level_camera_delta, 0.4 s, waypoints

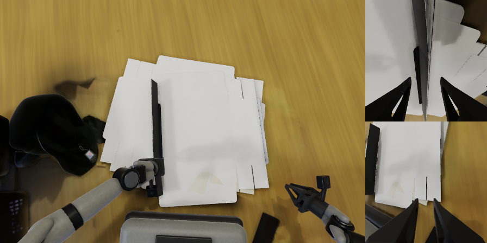R 415 788 -94, -42 75 51, 89 46 7, 26. L -120 854 -9, -1 99 15, -100 0 -8, 52. Camera 970, 0 98 20, 100 0 0

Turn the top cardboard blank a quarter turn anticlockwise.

R496496489499499501501 L499500501500500500501
